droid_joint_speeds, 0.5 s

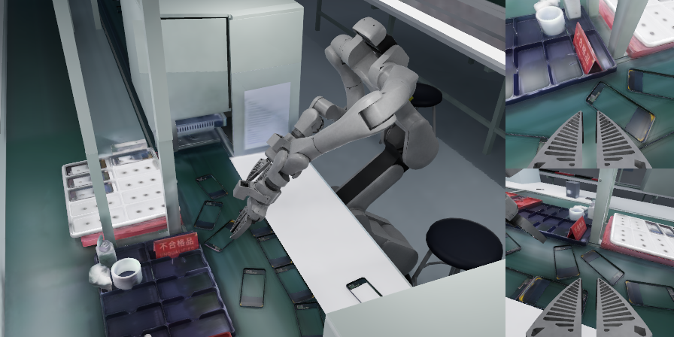R joints -73 5 -39 -143 -28 -72 -5, 455 -1 125, 79 14 -59, 26 -96 12, 24. L joints -64 49 149 -109 -121 12 22, 591 203 85, 49 -17 -86, -32 -95 0, 23. Camera 990 1484 1273, -28 -78 -56, -94 34 0

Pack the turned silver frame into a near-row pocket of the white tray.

[0.76, 0.30, 0.21, 0.92, -0.21, -0.14, 0.86, 0.80, 0.11, 0.15, 0.12, 0.61, 1.18, -0.21, -1.39, 0.80]
